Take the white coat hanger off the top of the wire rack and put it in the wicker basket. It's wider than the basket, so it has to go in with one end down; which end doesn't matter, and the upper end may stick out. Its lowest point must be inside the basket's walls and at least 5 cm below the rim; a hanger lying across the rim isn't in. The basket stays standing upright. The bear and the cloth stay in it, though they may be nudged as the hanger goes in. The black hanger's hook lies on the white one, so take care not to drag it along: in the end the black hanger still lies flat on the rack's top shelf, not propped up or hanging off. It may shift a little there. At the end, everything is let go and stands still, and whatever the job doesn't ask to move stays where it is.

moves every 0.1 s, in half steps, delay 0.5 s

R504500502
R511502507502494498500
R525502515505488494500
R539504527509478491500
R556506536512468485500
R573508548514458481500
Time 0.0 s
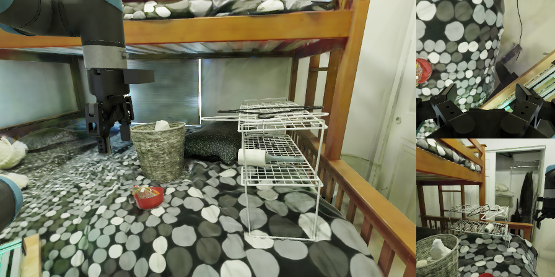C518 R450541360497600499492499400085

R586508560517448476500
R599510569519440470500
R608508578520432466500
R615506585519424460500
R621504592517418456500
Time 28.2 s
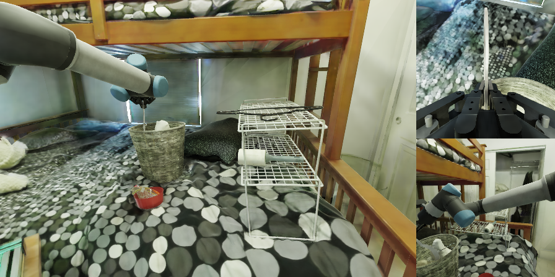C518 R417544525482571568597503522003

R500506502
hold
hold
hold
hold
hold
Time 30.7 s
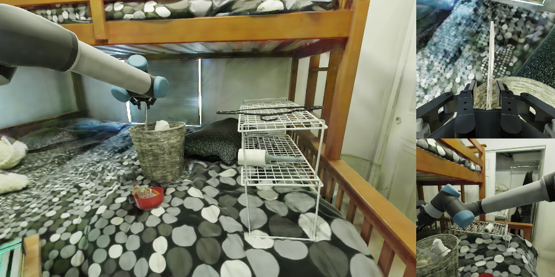C518 R417545525482572568597503522030

R511460473500500502525
R511458473500500502525
R511460475500502502511
R508458479
R508456483
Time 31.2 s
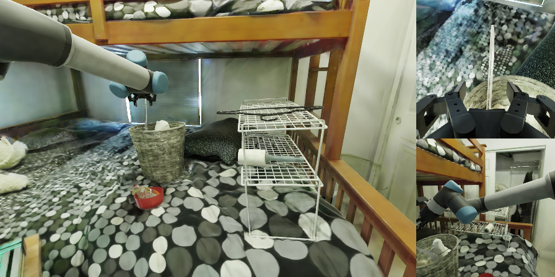C518 R418541522482572567597503523060

R506452485
R508450487
R507446489
R507454491
R505466492
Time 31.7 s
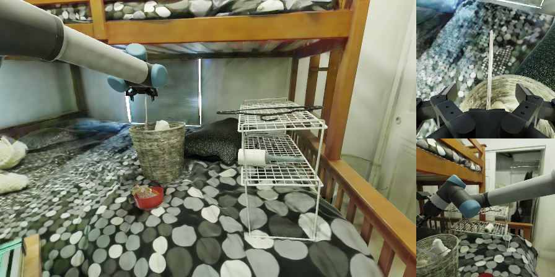C518 R419535519482572567597504523085

R505478494
R504486496
R504490498
R504492498
R504492498
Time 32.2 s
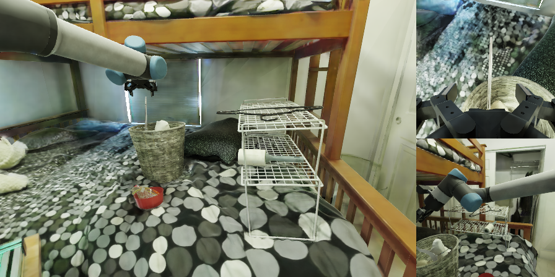C518 R419529517482572567597504522085

R504494498
hold
hold
hold
hold
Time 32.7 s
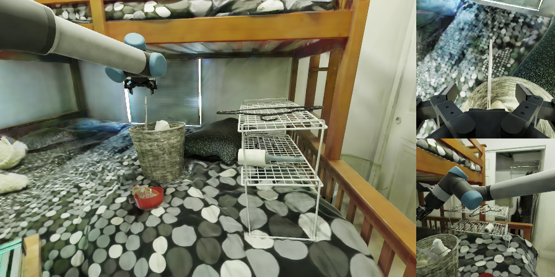C518 R419527517482572567597504522085

hold
hold
hold
hold
hold
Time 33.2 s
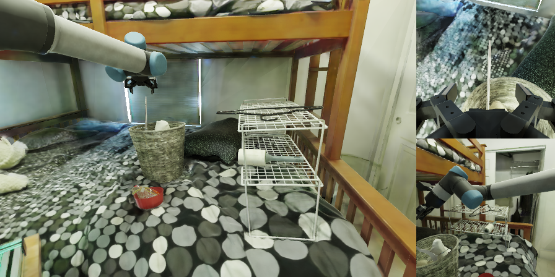C518 R420526517482572568598504522085

hold
hold
hold
hold
hold
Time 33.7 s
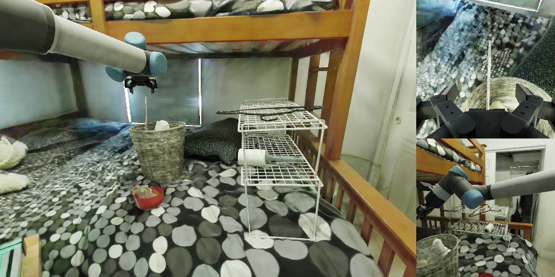C518 R420526517482572568598504522085

hold
hold
hold
hold
hold
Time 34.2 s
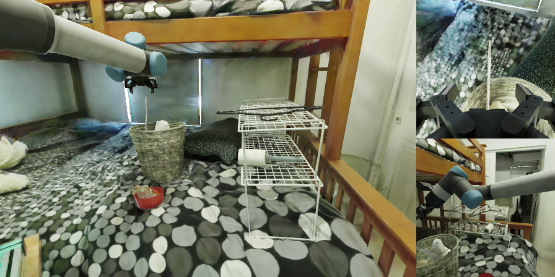C518 R420526517482572568598504522085

done
